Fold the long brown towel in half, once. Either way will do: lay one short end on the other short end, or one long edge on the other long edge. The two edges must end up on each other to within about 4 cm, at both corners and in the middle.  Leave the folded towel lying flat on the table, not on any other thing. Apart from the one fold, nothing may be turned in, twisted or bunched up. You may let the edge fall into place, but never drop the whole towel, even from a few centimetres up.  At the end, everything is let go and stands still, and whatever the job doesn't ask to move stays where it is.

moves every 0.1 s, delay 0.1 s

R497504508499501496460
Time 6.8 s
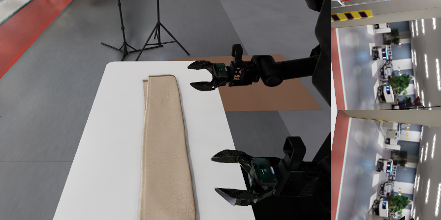C540 R514631454400500496496488599095e663611460 L522633343400497506506508599095e667609347

R494507516499501492460
R490509527499502487460e495502526
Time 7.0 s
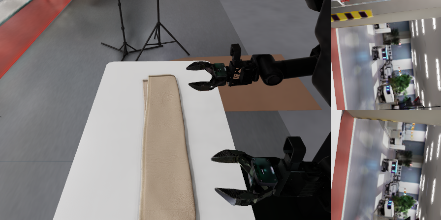C540 R513633456400505496496489599082e662611461 L522633343400497506506508599095e667609347

R487511535498503484472e488504535
R485511539499503482487
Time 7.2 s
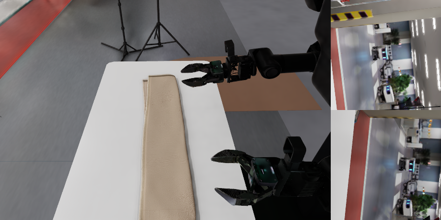C540 R511637462401517498497492600055e661612465 L522633343400497506506508599095e667609347

R483513544498504480494
R481512547498504480500e456511533
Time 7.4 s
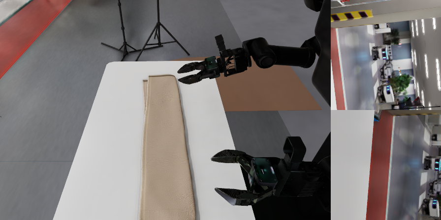C540 R509644472407536500498495600046e654614472 L522633343400497506506508599095e667609347

R479511548498504481500e446508539
R479514549499504481500
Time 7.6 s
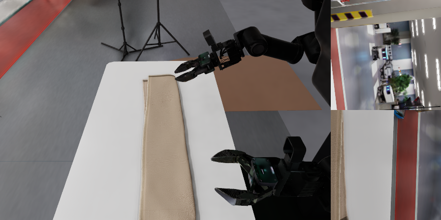C540 R506648481414551501499497600046e644616478 L522633343400497506506508599095e667609347

R479517549499505481500
R480515542498504483500
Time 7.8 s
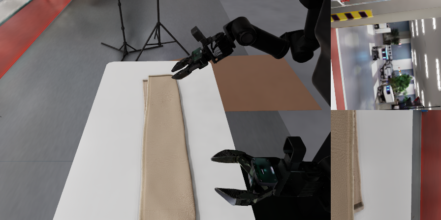C540 R503654490423564503502498600046e632617483 L522633343400497506506508599095e667609347

R482512536498503485500
R486509526499502489500
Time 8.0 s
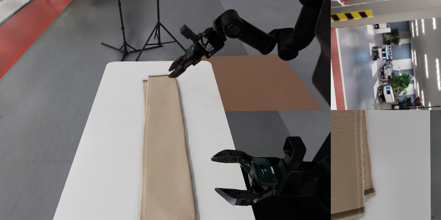C540 R501656496429570503504499600046e623616486 L522633343400497506506508599095e667609347

R489506519499502493500
R495504508499501497500e488493511
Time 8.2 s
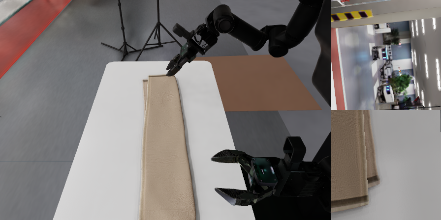C540 R498658502435576504506500600046e615614490 L522633343400497506506508599095e667609347

R498501503e497496508
R500501502
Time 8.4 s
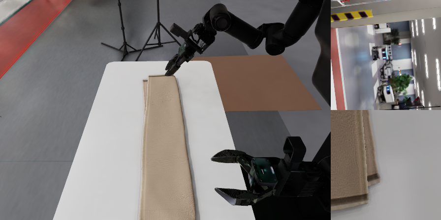C540 R497658502435576504506500600046e614613491 L522633343400497506506508599095e667609347

hold
hold
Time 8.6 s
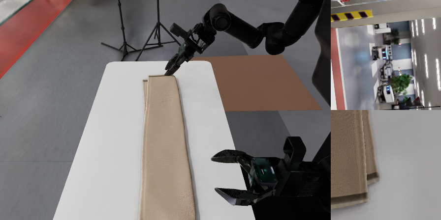C540 R497658502435576504506500600046e614613492 L522633343400497506506508599095e667609347

hold
R498505510
R495509520
R492518534
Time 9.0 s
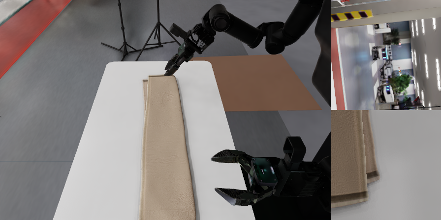C540 R497660505435576504506500600046e614612493 L522633343400497506506508599095e667609347

R489525540
R493523531
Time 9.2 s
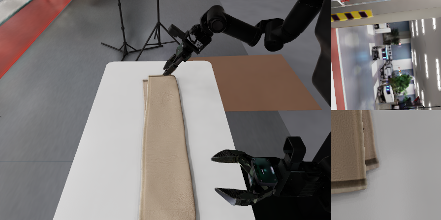C540 R494664512435576504506500600046e613610496 L522633343400497506506508599095e667609347

R497516518
R497506506
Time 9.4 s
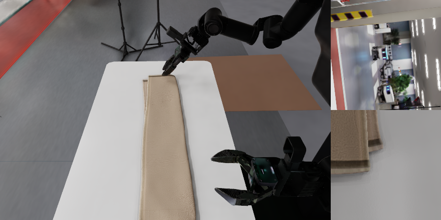C540 R493669518435576504506500600046e612609499 L522633343400497506506508599095e667609347

R499501503
R498498499
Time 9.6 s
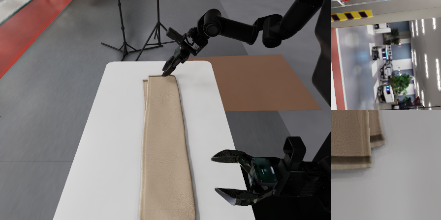C540 R493670519436576504506500600046e612608499 L522633343400497506506508599095e667609347

R498498499
R498498500
R499498500
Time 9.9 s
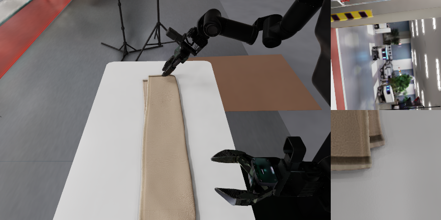C540 R493669518435576504506500600046e612608499 L522633343400497506506508599095e667609347

hold
hold
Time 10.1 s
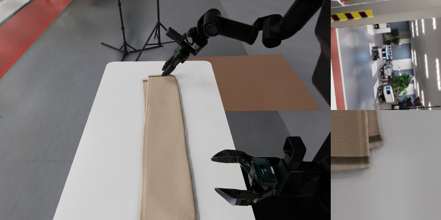C540 R493669518435576504506500600046e612608499 L522633343400497506506508599095e667609347

R500504500
R500509500
R501511499
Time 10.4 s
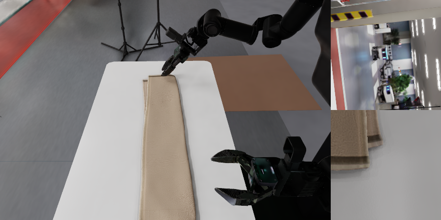C540 R493670519435576504506500600046e612608499 L522633343400497506506508599095e667609347

R501510498
R501507498499500499460
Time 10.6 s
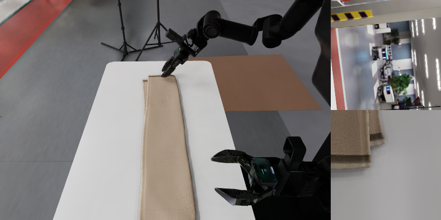C540 R493671519435576504506500600046e612608499 L522633343400497506506508599095e667609347

R501504498500500499460
R500501499500500500464
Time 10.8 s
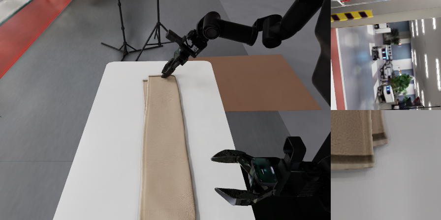C540 R493672519435576504506500600026e612608499 L522633343400497506506508599095e667609347

R501502499500500500483
R501502498499500500492
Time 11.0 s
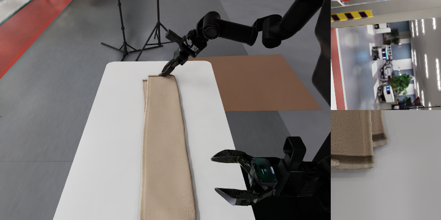C540 R493672519435576504506499600009e611608499 L522633343400497506506508599095e667609347

R501502498499500499491
R501502499500500499492
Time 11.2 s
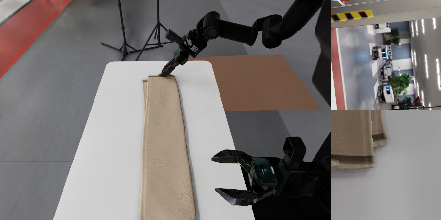C540 R493673519436576504506500600009e611608499 L522633343400497506506508599095e667609347

hold
hold
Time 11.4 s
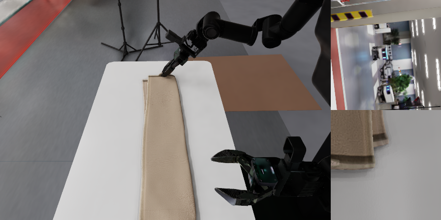C540 R493673519436577504506500600009e611608499 L522633343400497506506508599095e667609347

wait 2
R500491500500500501491
R500482501500500502492
R499465503500499504491
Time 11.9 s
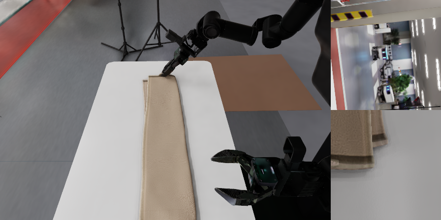C540 R493670518435576504506500600009e612608499 L522633343400497506506508599095e667609347

R500454505500499504492
R498438508501499505491
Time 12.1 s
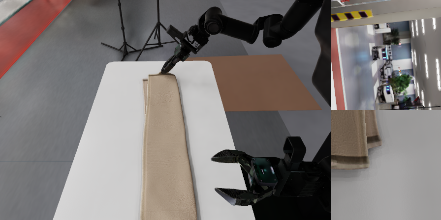C540 R493664518434575503505501600009e613608500 L522633343400497506506508599095e667609347

R498429509501498506492
R496423510501498506492
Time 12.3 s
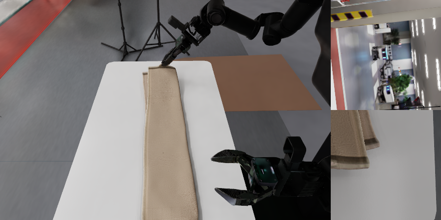C540 R494652518432574502504502600009e613606502 L522633343400497506506508599095e667609347

R496423511501499505492
R495422507501498504491
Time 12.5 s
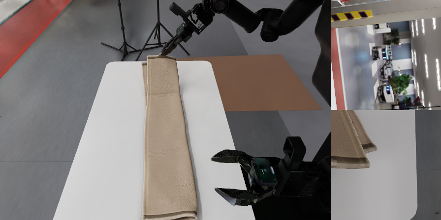C540 R494635520430572500502502600009e610602506 L522633343400497506506508599095e667609347

R495421505502498504492
R495420500502498504492
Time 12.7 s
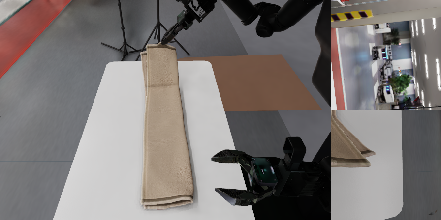C540 R493624519429571499500502600009e607599510 L522633343400497506506508599095e667609347

R499422502502499503492
R501429498e493445535
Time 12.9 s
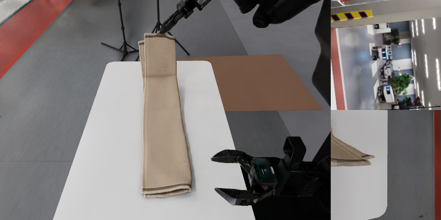C540 R493608518428569497498502600009e604588518 L522633343400497506506508599095e667609347

R500431496501500502492e491449527
R499447497e495459519
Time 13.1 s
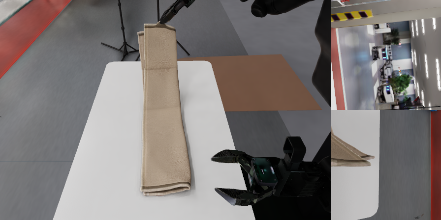C540 R493595515428569496497502600009e603579523 L522633343400497506506508599095e667609347

R498464500502500502492
R500485499
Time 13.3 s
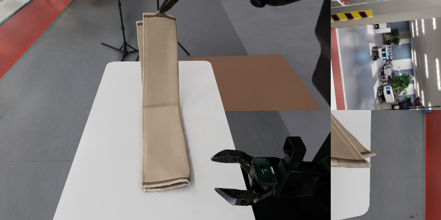C540 R493588515427568497497501600009e602573526 L522633343400497506506508599095e667609347

R499493502e503492504
R499498502e504495503
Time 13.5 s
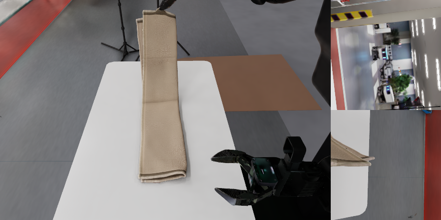C540 R493586514427568497496501600009e602571527 L522633343400497506506508599095e667609347

R500499502
hold
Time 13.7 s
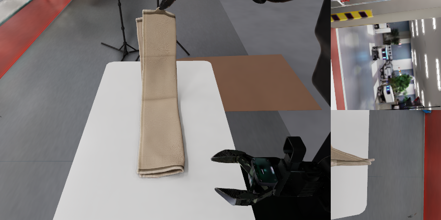C540 R493586515427568497497500600009e602571527 L522633343400497506506508599095e667609347

R500498501
hold
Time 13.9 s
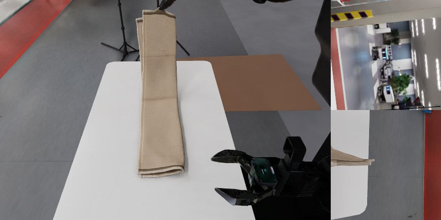C540 R493586515427568497497500600009e602571527 L522633343400497506506508599095e667609347

hold
hold
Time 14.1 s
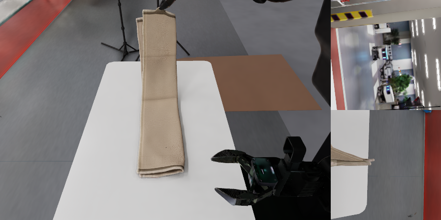C540 R493586515427568498497500600009e602570527 L522633343400497506506508599095e667609347

hold
hold
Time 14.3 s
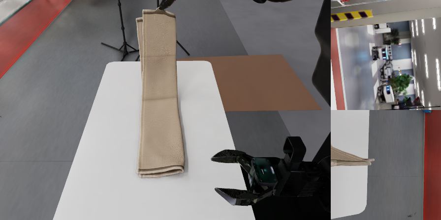C540 R493586515427568498497500600009e602570527 L522633343400497506506508599095e667609347

R500496490
R501492480499500500492
